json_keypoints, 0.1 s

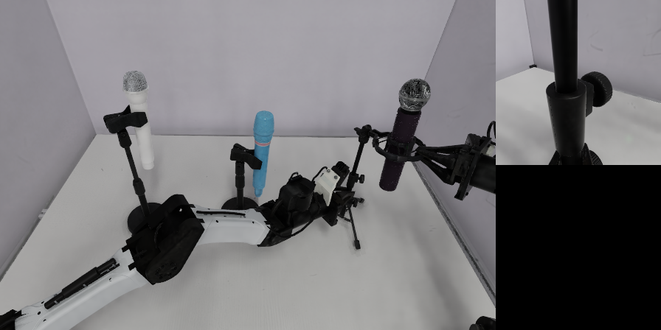R 294 -328 303, 71 69 -16, 13 9 99, 10. L 387 -249 102, 50 -87 -7, -87 -50 2, 14. Camera -182 8 680, 76 0 -65, 0 -100 1
{"right": {"points": [209.0, -410.8, 322.1, 292.3, -329.8, 288.6, 296.3, -327.2, 318.2]}, "left": {"points": [327.3, -144.9, 110.1, 372.3, -257.1, 101.9, 401.4, -240.4, 101.2]}}

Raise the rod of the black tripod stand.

{"right": {"points": [209.3, -410.1, 323.5, 292.5, -327.3, 296.5, 294.7, -325.5, 316.3]}, "left": {"points": [326.6, -145.2, 110.3, 376.7, -254.3, 100.6, 394.1, -244.4, 100.2]}}
